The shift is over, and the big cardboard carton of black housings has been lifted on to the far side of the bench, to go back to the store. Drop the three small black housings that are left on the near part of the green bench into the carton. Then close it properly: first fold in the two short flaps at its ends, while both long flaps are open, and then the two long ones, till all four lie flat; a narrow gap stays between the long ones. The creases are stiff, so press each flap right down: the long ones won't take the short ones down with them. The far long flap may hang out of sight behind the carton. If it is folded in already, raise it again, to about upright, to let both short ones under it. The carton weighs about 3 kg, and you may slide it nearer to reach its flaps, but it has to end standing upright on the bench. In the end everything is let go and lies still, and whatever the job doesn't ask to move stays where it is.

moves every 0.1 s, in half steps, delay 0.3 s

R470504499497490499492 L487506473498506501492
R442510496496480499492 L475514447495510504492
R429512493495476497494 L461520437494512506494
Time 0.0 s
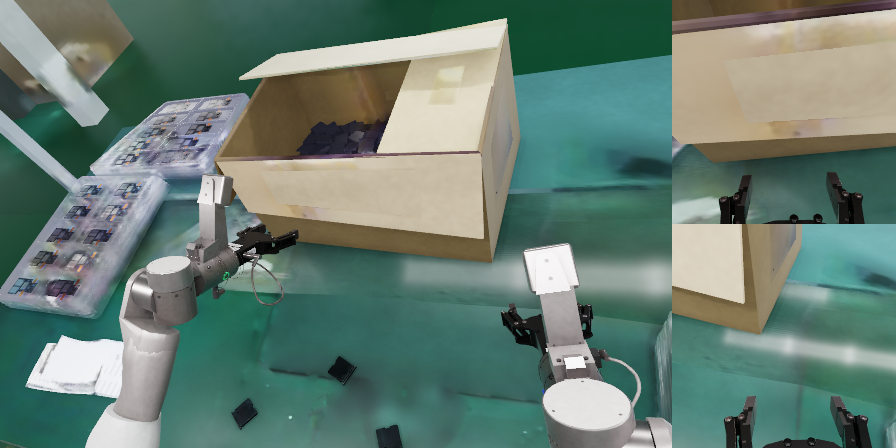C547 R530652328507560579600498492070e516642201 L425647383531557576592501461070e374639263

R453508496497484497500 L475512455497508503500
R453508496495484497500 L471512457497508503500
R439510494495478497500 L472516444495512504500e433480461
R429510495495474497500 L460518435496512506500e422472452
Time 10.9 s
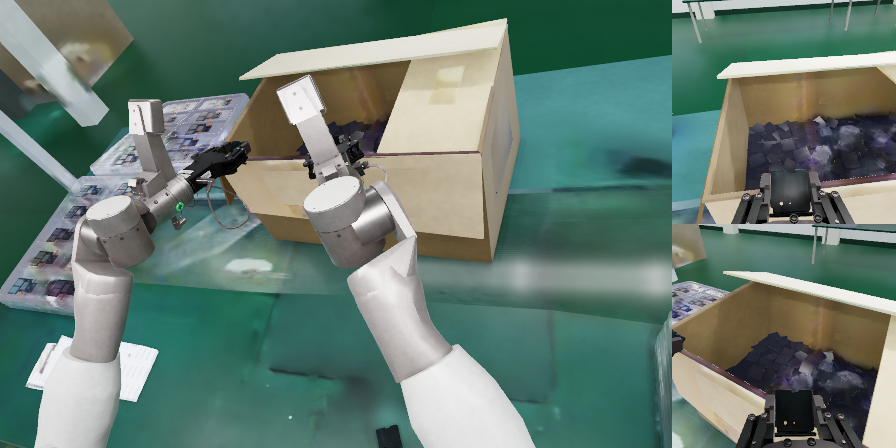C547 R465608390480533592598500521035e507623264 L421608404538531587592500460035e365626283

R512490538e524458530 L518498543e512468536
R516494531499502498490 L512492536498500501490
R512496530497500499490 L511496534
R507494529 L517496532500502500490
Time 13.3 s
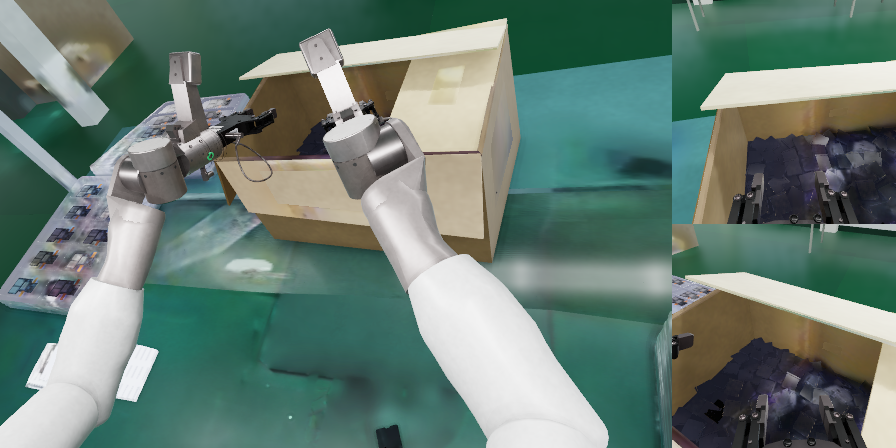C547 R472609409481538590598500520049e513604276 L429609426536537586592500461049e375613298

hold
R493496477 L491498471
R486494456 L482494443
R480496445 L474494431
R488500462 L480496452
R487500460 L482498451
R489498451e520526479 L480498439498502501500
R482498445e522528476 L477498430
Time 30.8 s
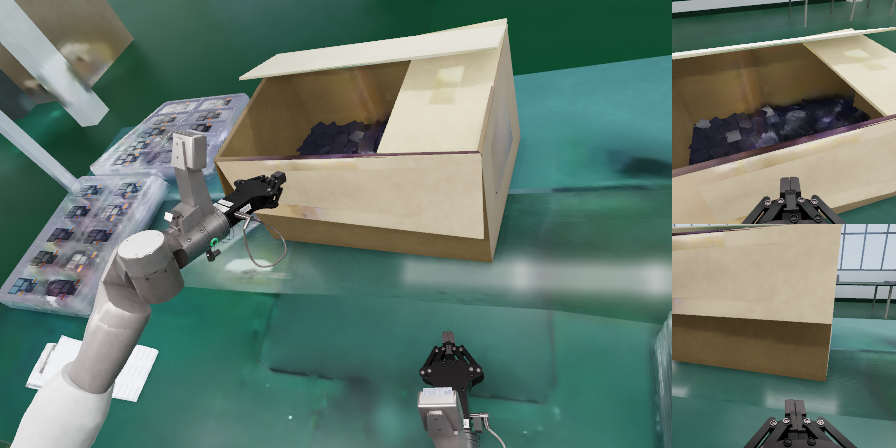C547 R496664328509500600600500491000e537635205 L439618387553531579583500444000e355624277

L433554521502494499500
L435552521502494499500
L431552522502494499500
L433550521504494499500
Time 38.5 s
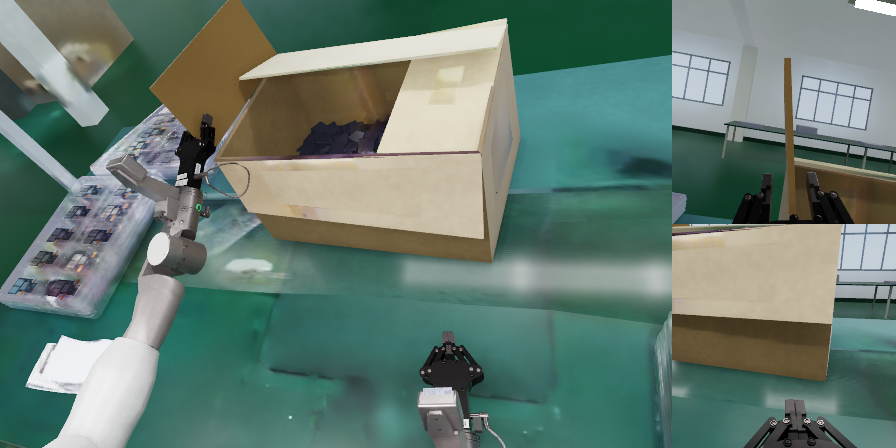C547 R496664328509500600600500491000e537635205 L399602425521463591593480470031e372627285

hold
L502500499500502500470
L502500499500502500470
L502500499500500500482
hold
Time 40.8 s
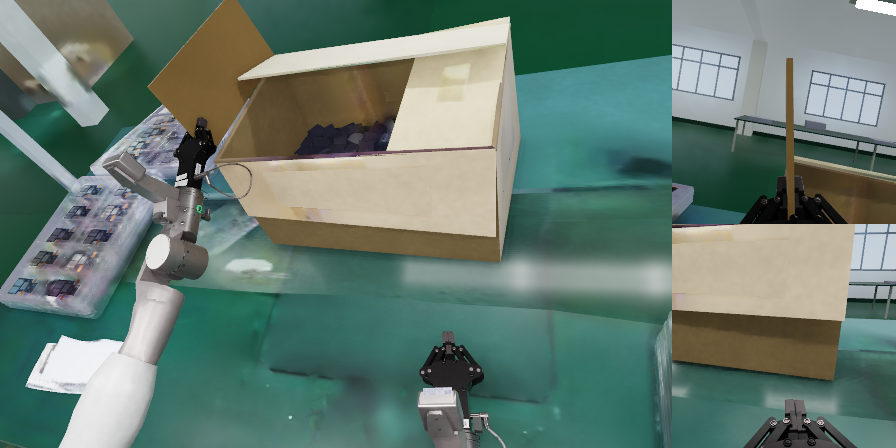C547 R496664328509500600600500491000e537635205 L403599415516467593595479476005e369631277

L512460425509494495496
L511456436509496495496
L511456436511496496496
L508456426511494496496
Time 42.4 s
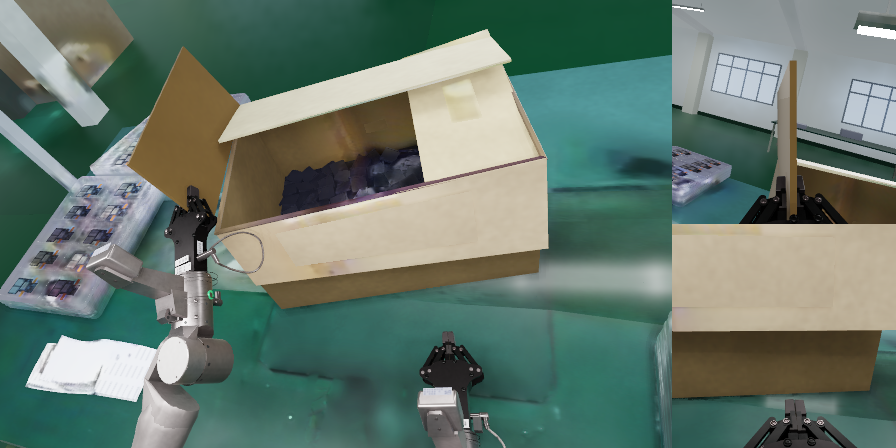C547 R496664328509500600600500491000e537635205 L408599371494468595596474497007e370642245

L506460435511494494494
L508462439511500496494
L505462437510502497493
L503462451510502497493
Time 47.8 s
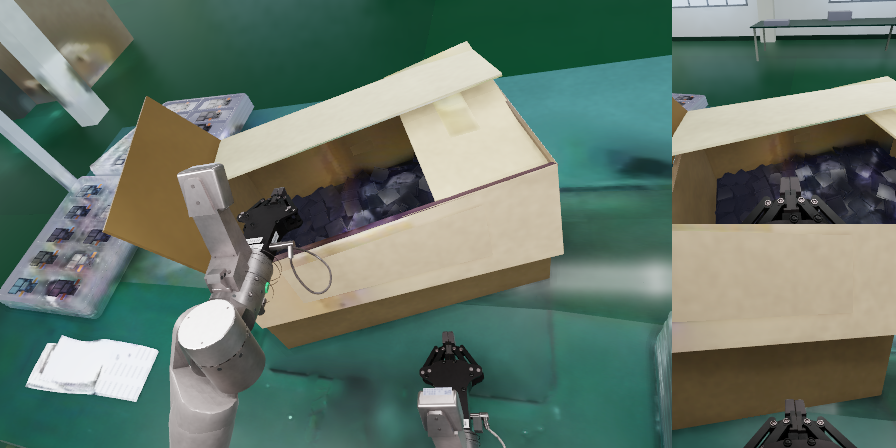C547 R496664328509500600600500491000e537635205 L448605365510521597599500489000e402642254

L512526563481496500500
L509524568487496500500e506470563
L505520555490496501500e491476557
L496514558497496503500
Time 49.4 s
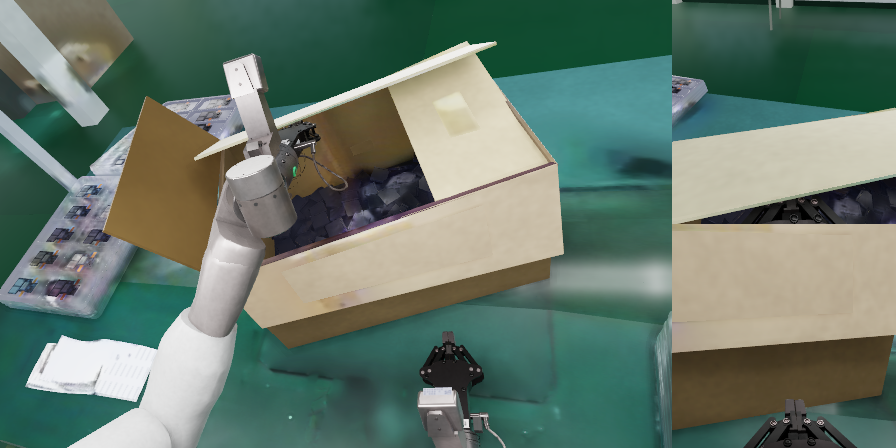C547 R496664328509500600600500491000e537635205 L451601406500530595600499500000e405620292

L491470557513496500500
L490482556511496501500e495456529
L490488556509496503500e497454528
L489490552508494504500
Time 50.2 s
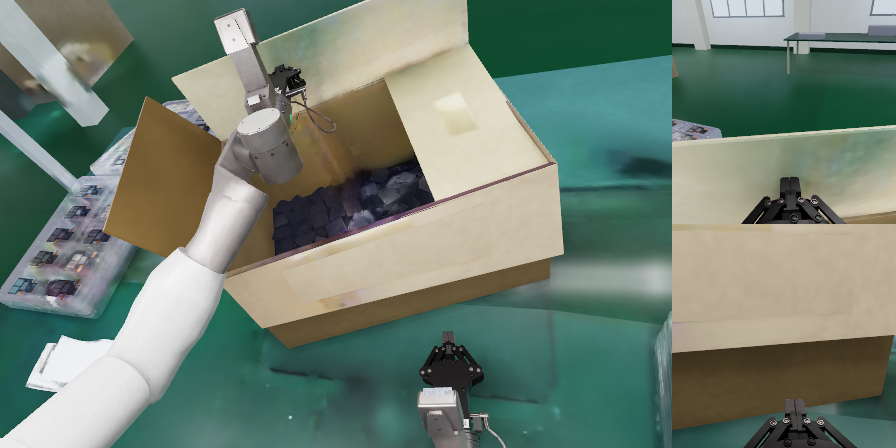C547 R496664328509500600600500491000e537635205 L446591429492513599600500508000e404605303

L503500516e499478511
L504498513503500501500e497478509
L499494515
L499498515503500501500
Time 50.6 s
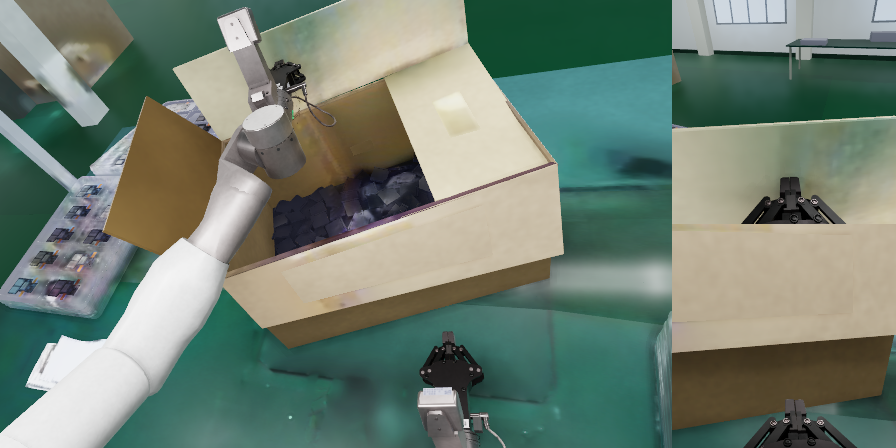C547 R496664328509500600600500491000e537635205 L446592433492511599600499508000e405601305

L502498514
L504498507
L504496501
L506496500
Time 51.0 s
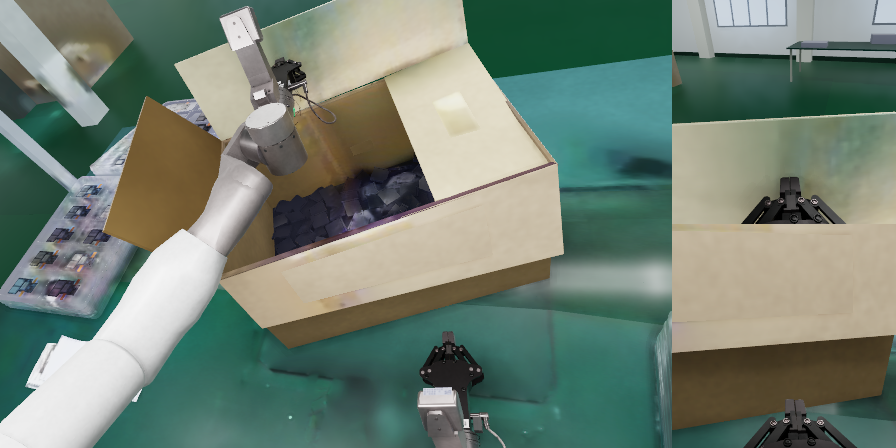C547 R496664328509500600600500491000e537635205 L445592437492510599600500508000e406598306

L506496500
L506496498
L506496498
L504496499
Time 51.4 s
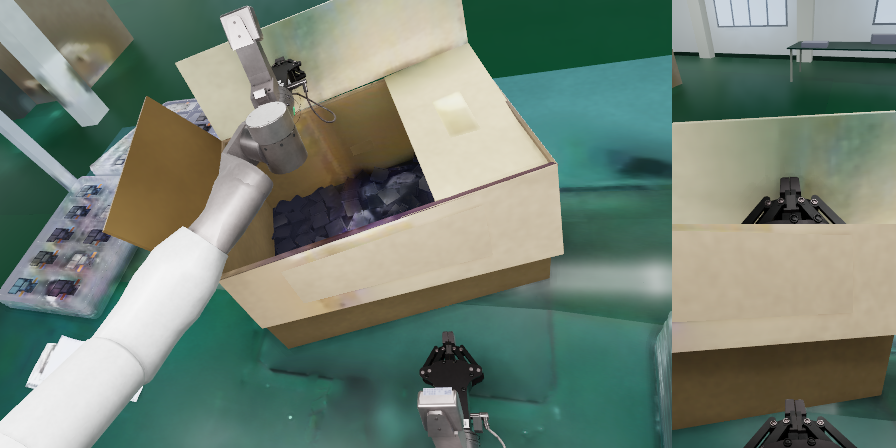C547 R496664328509500600600500491000e537635205 L445593437492510599600500508000e406597306

hold
hold
R500500506 L501492470503502501500
R502500512 L500484441504504501500
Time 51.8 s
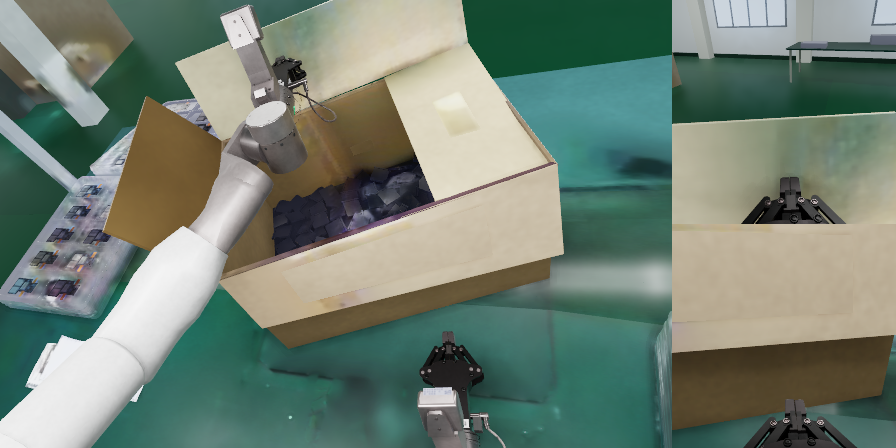C547 R496664328509500600600500491000e537635206 L445592437492509599600500508000e405598306

R501500516 L498486429504506499500
R501498510 L498494454
R501498510 L495492453
R500500515501498502500 L493486439500502500500
R502500518 L496482430502504499500
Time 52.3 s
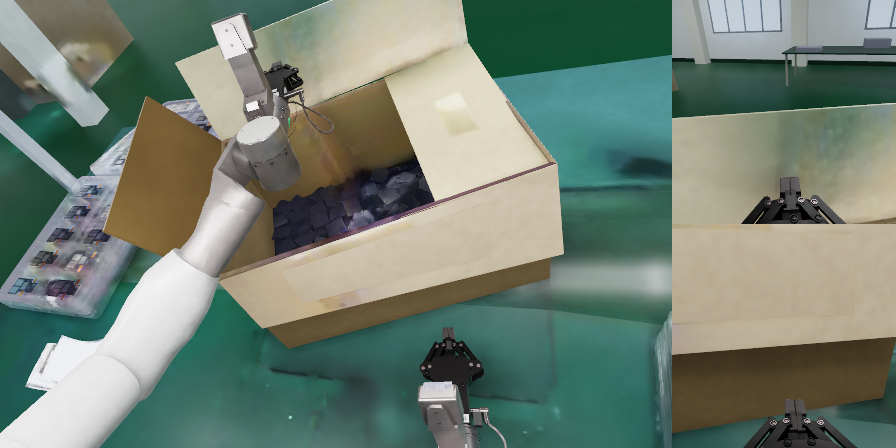C547 R496664330509500600600500491000e536635207 L446589427495507600600501505000e399606304

R502498512 L494490456
R499498511 L494492454501504497500
R500498515 L489488440
R502498518 L490480430501504497500
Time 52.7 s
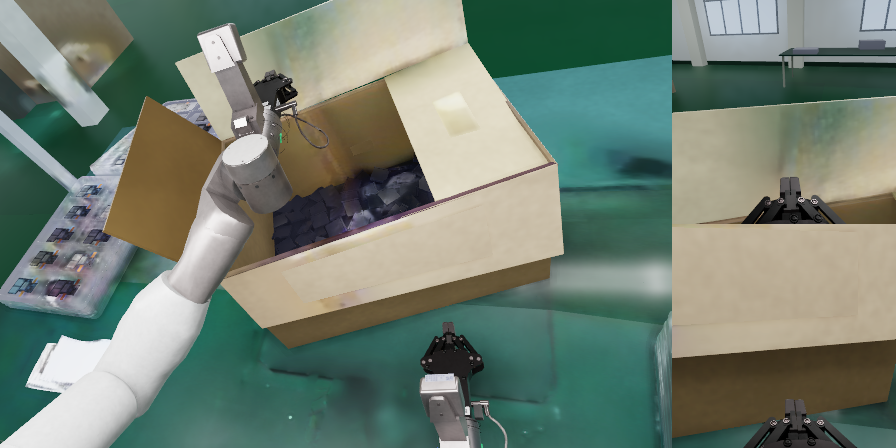C547 R497664333508500600600500492000e536635208 L446586414497506600600501503000e393613300

R502498512 L496488455
R499500511 L485486459502502499500
R500500515 L475482447502504499500
R501498516 L469472436504506499500
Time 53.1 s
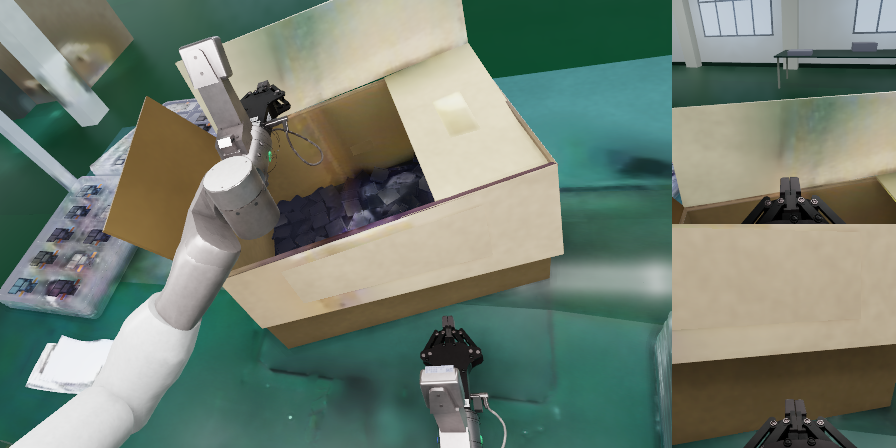C547 R497664335508499600600500492000e536636210 L445583403500505600600500500000e389618297

R502498512 L476484459
R499500511 L469482468502502499500e488524476
R500500515 L455476464500504500500e483526472
R501500516 L446468456501506496500
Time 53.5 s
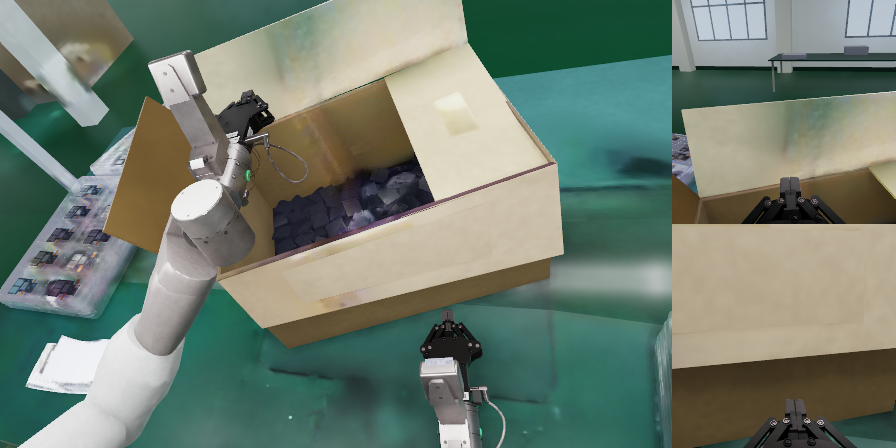C547 R497663337508499600600500492000e535636211 L441579393503504600600500497000e384621293

R500500513 L462478472
R500500513 L455478479502502499500
R500498515 L447476477502504499500
R501498516500498500500 L431464474504504499500
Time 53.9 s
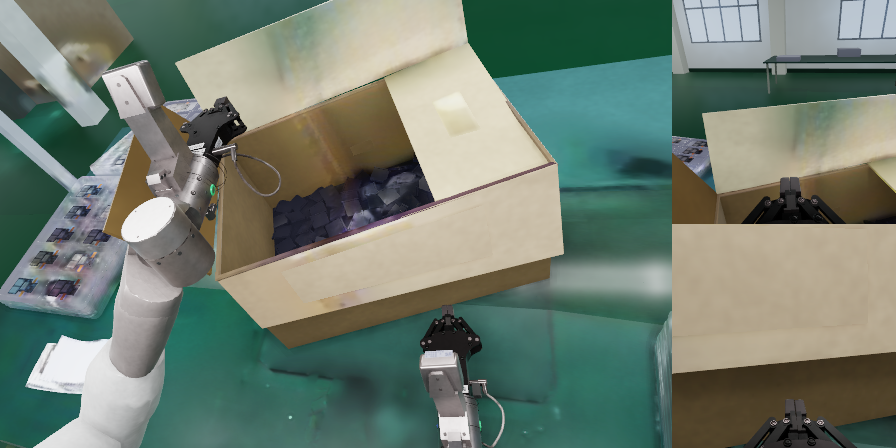C547 R497663340508499600600500492000e535636213 L433574386506503600600500494000e379624289

R499498511 L453478484
R502500512 L451476484502502499500
R502500514 L447476477500506500500
R501498516 L429464474504504499500
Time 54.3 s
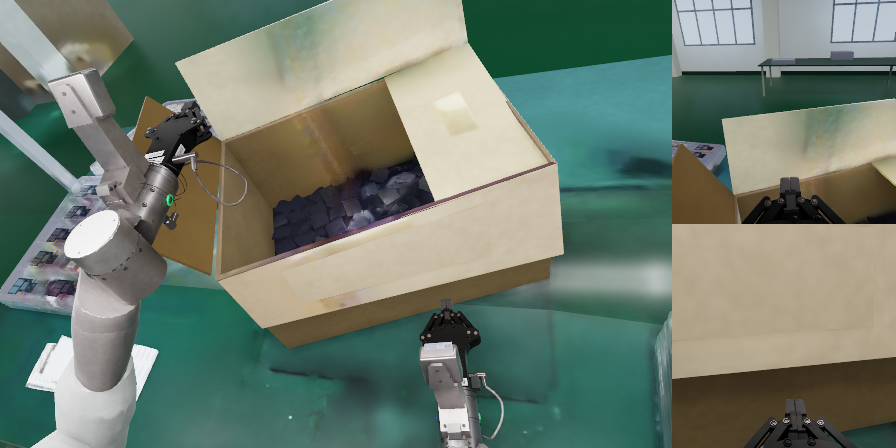C547 R497663342507499600600500493000e534636215 L424569382509502600600500491000e371625286

R500498513 L451476484
R500498513 L447488485503504501500e432482478
R500500515 L439496482500510500500e407476458
R501498516 L415490479501506502500
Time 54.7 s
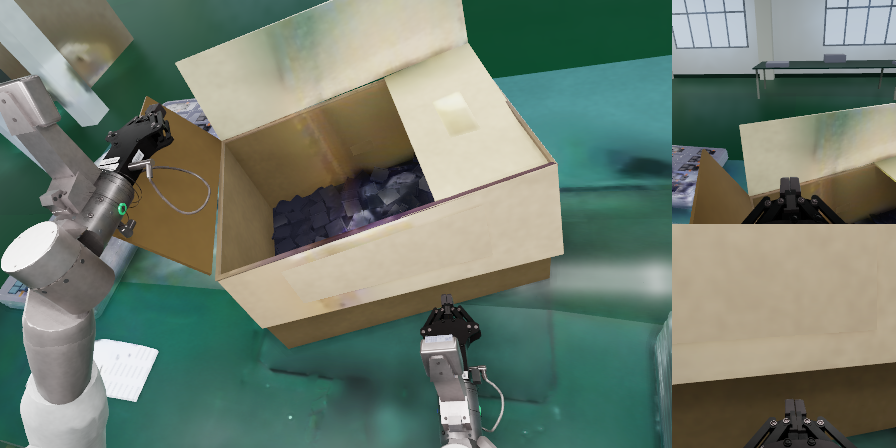C547 R498663345507499600600500493000e534637216 L414564378513501599599499487000e362624282

R499500511 L443494487
R500500513 L446506490501506502500
R500500515 L442520489500514500500e423480418
R501498516 L417526489499510503500e426480400
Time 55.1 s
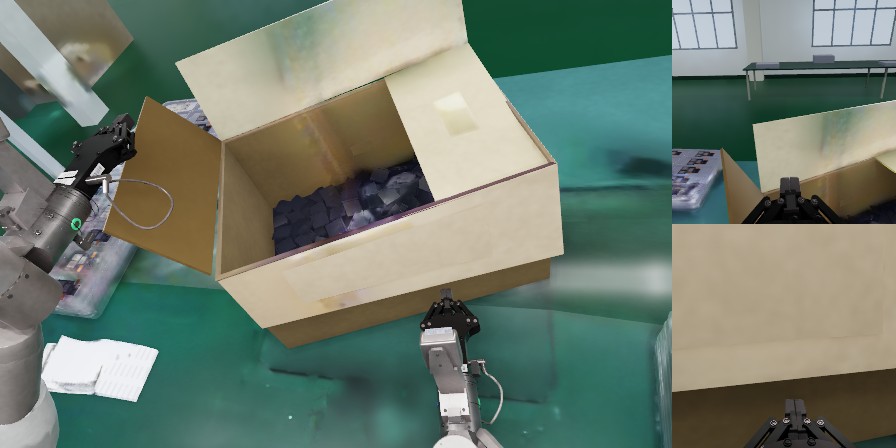C547 R498663347507499600600500493000e533637218 L405564375520501598598499480000e349621275

R501498510 L443522493
R501496508 L444528497498506501500
R500496506 L443532493498516501500
R498494507 L420542494496514501500
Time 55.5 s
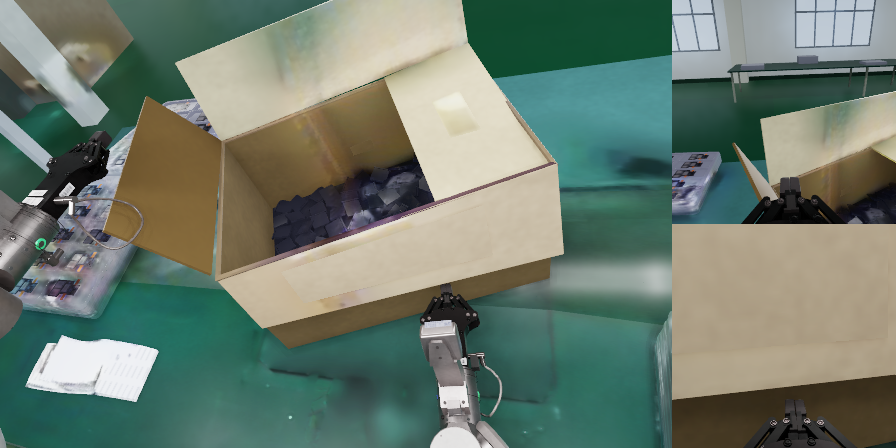C547 R498663349507499600600500493000e533637219 L395566372529501596596500471000e338618261

R497496505 L444528497496506501500
R499494503 L478544505496508501500
R498492501 L508560506496518501500
R498490501 L507576510492520502500
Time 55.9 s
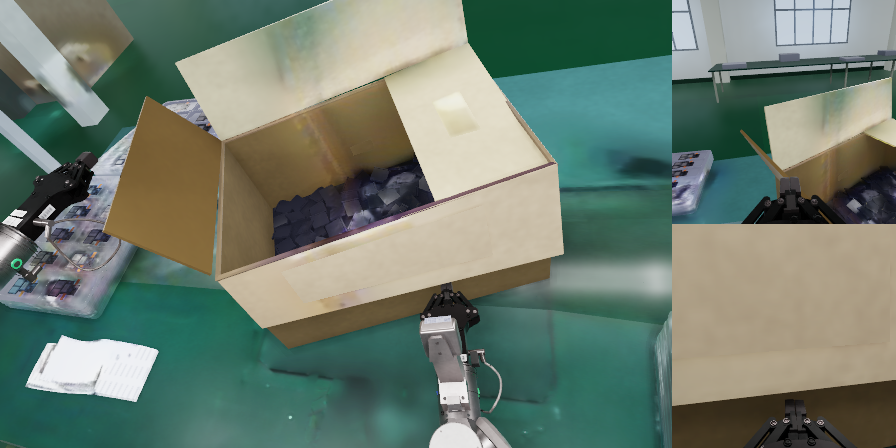C547 R499662350507500600600500493000e533637220 L385572370539502592592500461000e334617249

R500492500 L529562512490516503500
R502492499 L549546516491512505500
R502492499 L561530514493512504500
R502492499 L563512513493508504500
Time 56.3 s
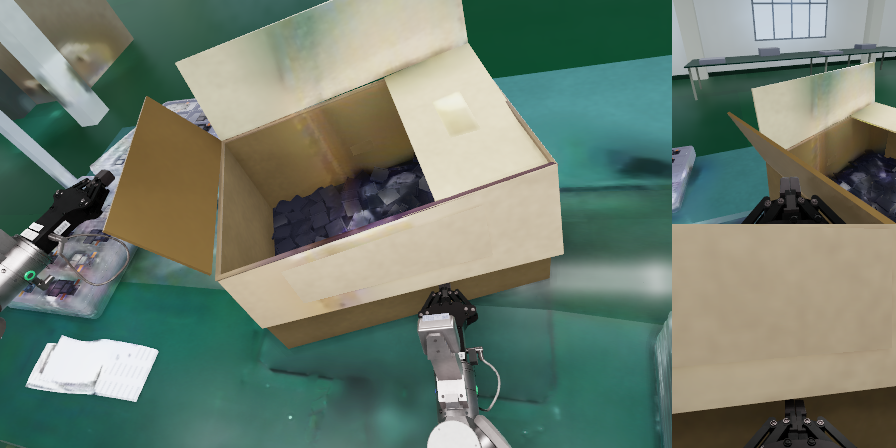C547 R498661351507499600600500493000e533637220 L387584372550506586586500450000e332616246

R502492499 L569496513495504504500
R502492499 L577484511497504503500e514498563
R500496500 L552486506e513502542
R500496500 L552492506497504503500
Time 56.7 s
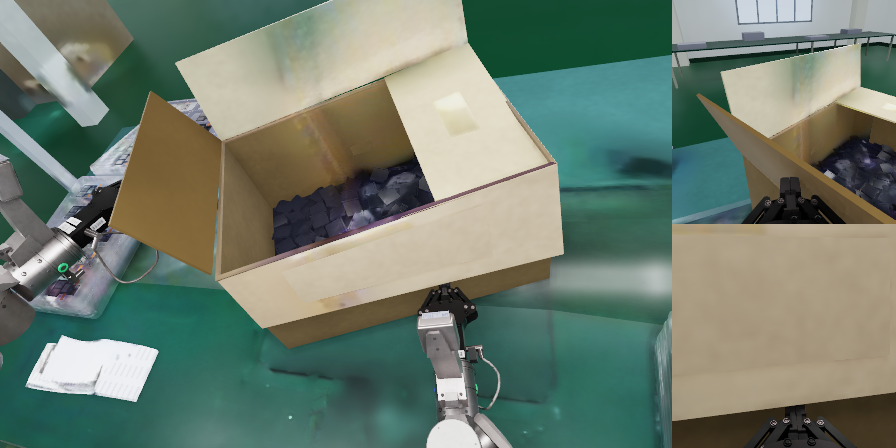C547 R498659351507499600600500493000e533636220 L398588374554512583584499446000e331613251

R500494500 L560502510493502504500
R500492500 L575504512492504507500
R502496499 L549500508495502504500
R502496499 L546510506493502504500
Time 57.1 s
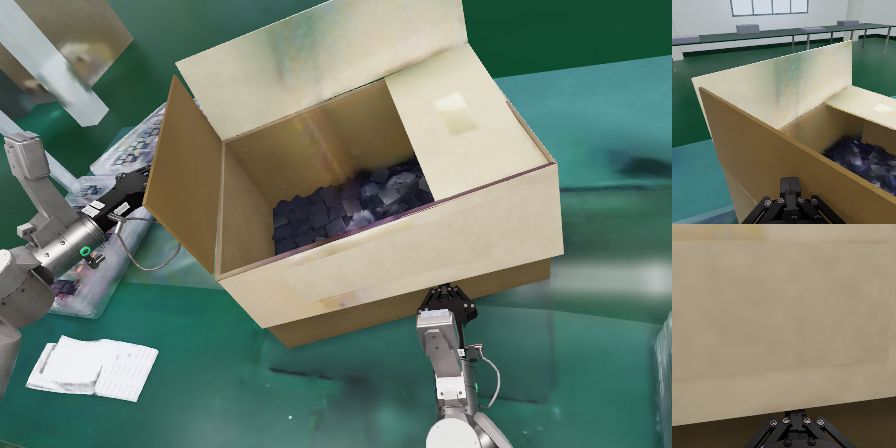C547 R498658351507499600600500493000e534636220 L411588376555517582583500444000e334613262

L552526511490500507500
L566534510488500508500
L544518507493500504500
L538526507491500505500
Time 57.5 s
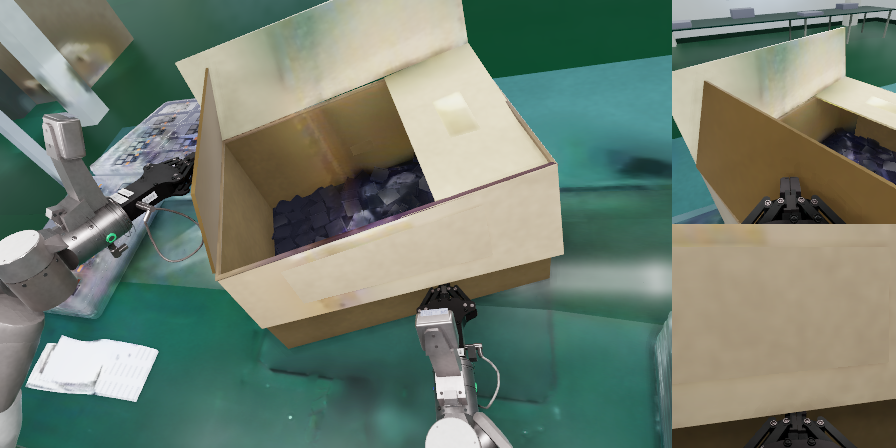C547 R498658350507500600600500493000e534636220 L420591378555524580582500443000e339614270

L535546510488496508500
L549560508484496509500
L531534505491498505500e514494523
L522536503490498503500e501486516
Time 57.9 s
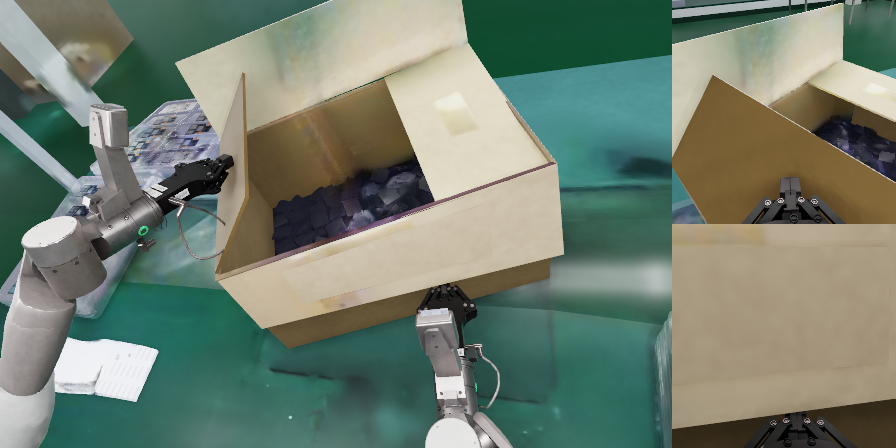C547 R498658350507500600600500493000e534636220 L429597379553532579583501444000e346616278

R501496497 L509556508487494511500
R503496497e496502489 L518562503486496509500
R503496495e498502488 L515546501493498504500
R502496493 L507542502495500504500e488488502
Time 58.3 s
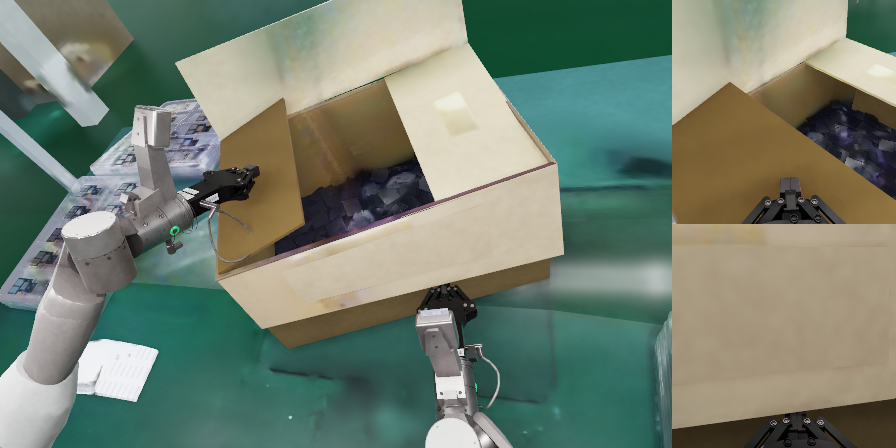C547 R498658350507500600600500493000e534636219 L435607380549541577584500446000e350617282

R501496489 L501530502e480480502
R500494487 L493512504
R500492481 L489478499498490486500
R501490477 L486454496493484471500
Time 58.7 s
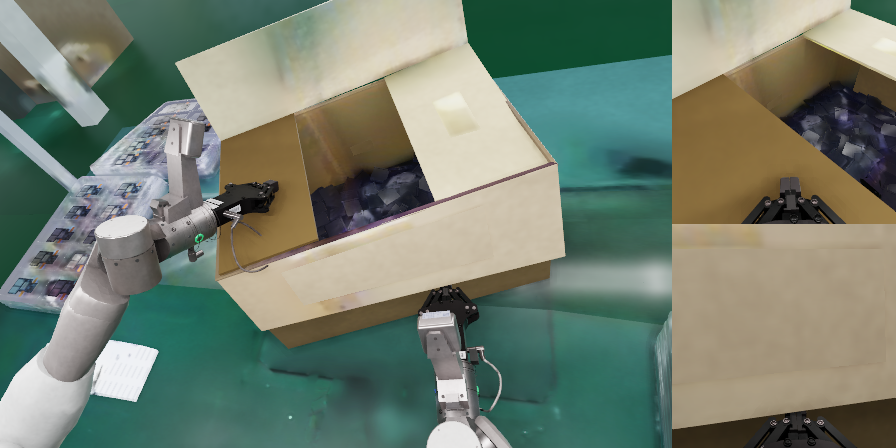C547 R499658349507500600600500493000e534636218 L438616380547547574584499447000e352617283

R501490477 L481442500493484464500e503512489
R501490477 L473446509493484464500e496508489
R502486474 L453464523491484465500
R502482474 L443474533490484463500
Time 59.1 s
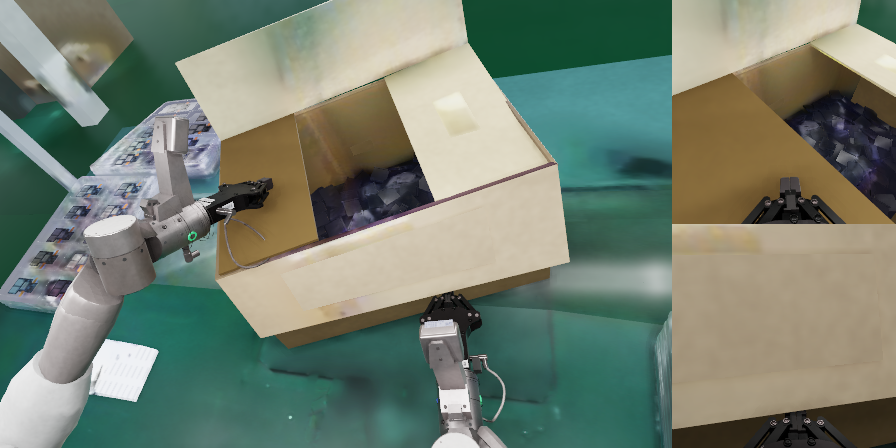C547 R499657345507500600600501493000e536636215 L437611380548544576587487452000e352618282

R502482474 L434490542489484466500
R501480477 L433494547488486468500
R501484485 L452500534491490478500
R501482485 L450496535493490477500
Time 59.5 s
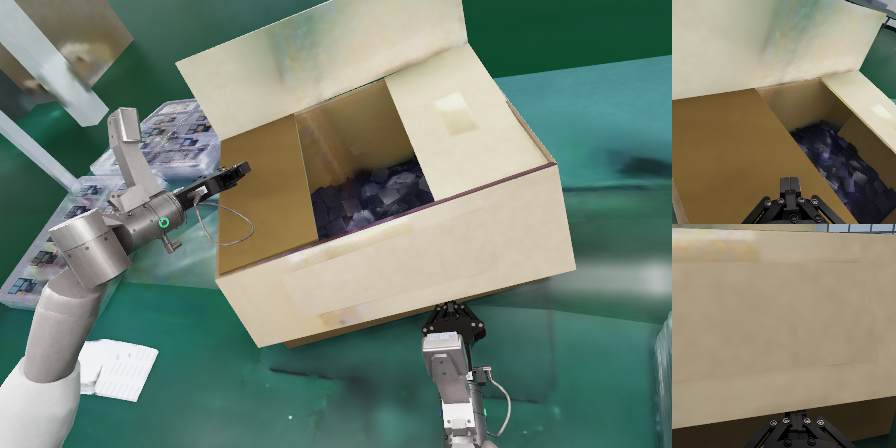C547 R500654339507500600600500493000e539634210 L427604385551535578584459464000e352620279

R500478481 L447496538489492472500
R500480485 L448498534491490478500
R501480485 L450496533493490477500
R500476481 L447494538491490471500
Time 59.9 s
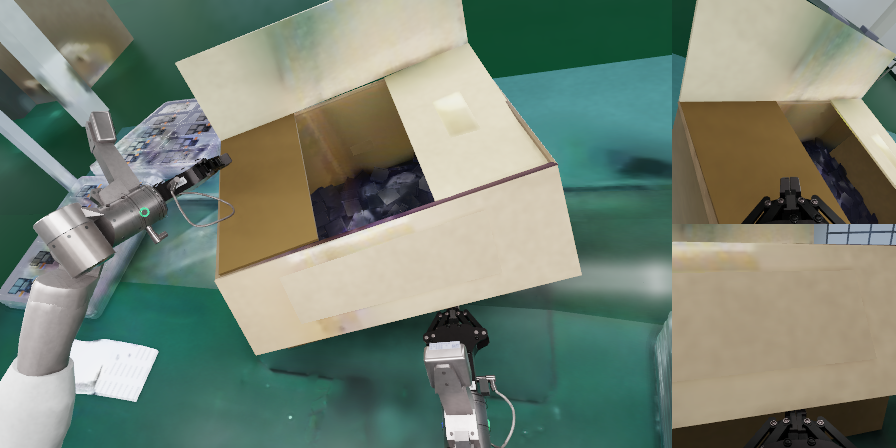C547 R500652336507501600600500493000e541633208 L419603391553532579578444471000e351621278

R500478485 L450498533491490478500
R500478485 L452494534493490477500
R500476481 L446492540491490471500
R499484484e504494480 L452496532493492477500
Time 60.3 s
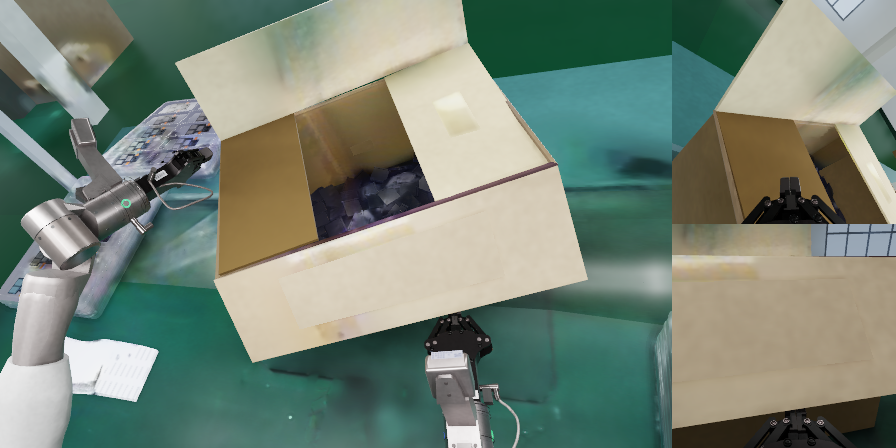C547 R501649332508500600600500492000e543631205 L409603399553528580568429481000e352621278

R498486486e502494480 L453494532493492479500e517502513
R499486484 L455494531492492475500e520502517
R497486484 L453492532492490475500
R497494490 L471496520496494487500
